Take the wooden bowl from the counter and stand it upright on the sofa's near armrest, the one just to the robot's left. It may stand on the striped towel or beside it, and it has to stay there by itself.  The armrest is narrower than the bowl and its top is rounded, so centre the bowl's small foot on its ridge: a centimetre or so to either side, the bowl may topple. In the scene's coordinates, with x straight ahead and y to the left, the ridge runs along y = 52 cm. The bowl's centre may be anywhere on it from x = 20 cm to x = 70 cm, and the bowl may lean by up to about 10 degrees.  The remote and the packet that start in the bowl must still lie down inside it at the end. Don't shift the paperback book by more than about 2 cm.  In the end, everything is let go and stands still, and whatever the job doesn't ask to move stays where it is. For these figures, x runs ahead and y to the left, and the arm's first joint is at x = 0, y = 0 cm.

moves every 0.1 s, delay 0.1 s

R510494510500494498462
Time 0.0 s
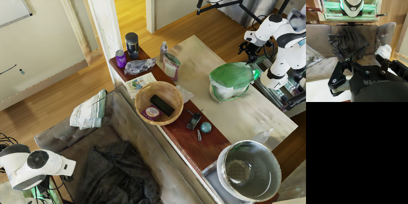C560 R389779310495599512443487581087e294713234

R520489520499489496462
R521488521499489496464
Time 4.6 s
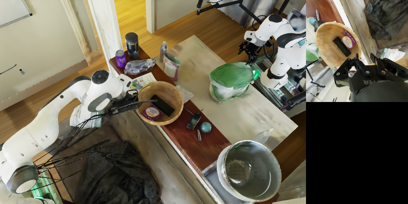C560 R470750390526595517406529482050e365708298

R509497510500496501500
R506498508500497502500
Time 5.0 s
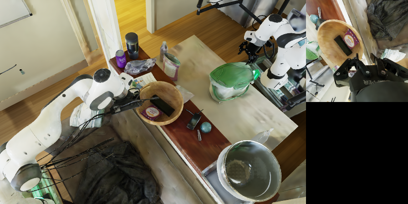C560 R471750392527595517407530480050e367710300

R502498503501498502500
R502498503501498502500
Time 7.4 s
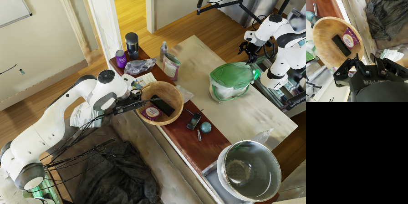C560 R472754393523596517406527478050e369712301

R508520507
R508516507
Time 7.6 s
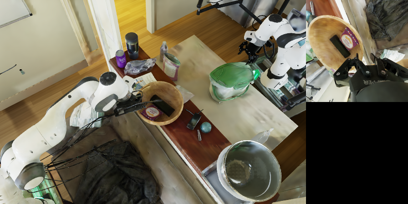C560 R473758393523596517406526478050e369712301

R508513507
R507512507
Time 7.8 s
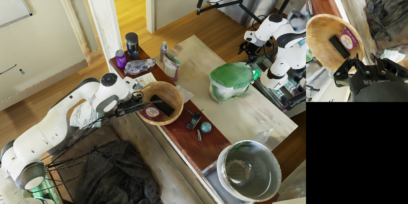C560 R473760393523596517406526478050e369712302

R507512507
R508512507
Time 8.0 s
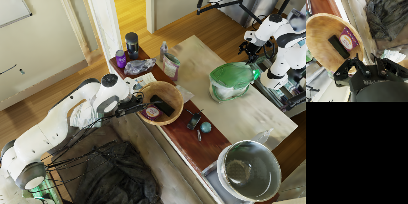C560 R473762393523596517406526478050e369712302

R508513507
R508512507
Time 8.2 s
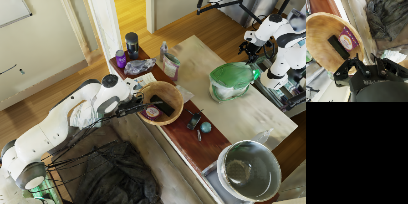C560 R474763393523596517406526478050e370712302

R507509507
R506506507
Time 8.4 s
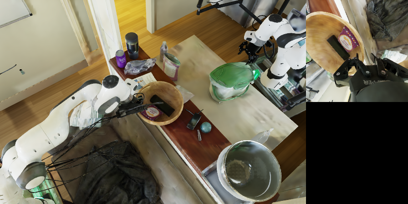C560 R474764394523596517406526478050e370712302

R505504506
R505503506
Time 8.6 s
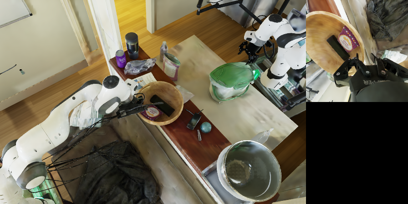C560 R474765394523596517406526478050e370713302

R505503506
R504503505
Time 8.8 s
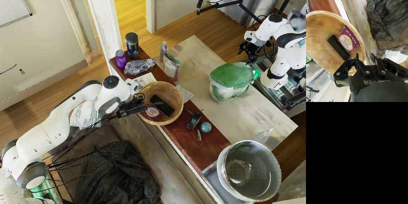C560 R475765394524596517406527478050e370713302

R502502503
R501501502
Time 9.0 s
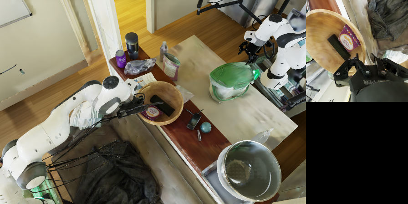C560 R475766395524595518407528478050e370713302

hold
hold
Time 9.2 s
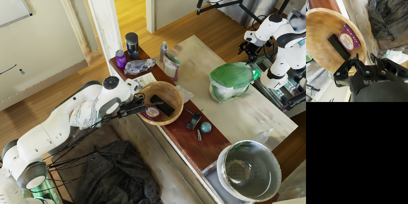C560 R475766395525595518407528478050e370713302

hold
R500499500500500500460
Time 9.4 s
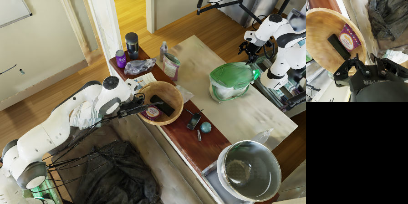C560 R475766395525595518407528478050e370713302

R500499500500500500460
R500500500500500500460
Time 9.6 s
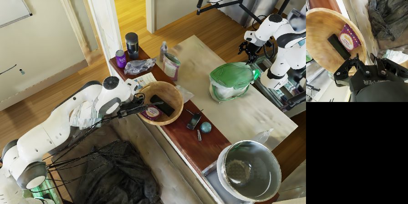C560 R475766395525595518407528478044e370713302

R500499500500500500461
R500499500500500500471
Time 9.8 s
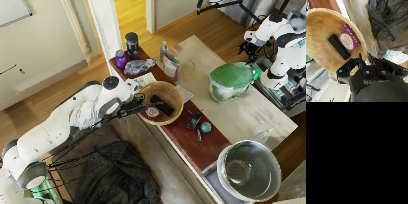C560 R475766395525595519407528478025e370713302

R500499500500500500480
R501499499500501500485
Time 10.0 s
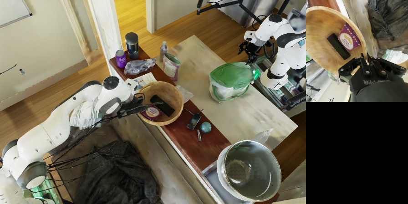C560 R475766396524595519407528478015e370713302

R503497497500501500486
R503497497500501500486
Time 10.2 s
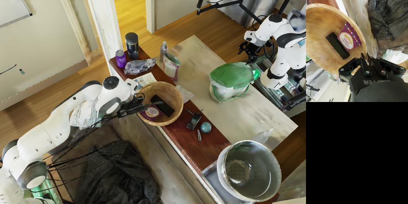C560 R475766396524595519407528478014e370713302

R503497497499501500486
R503497497
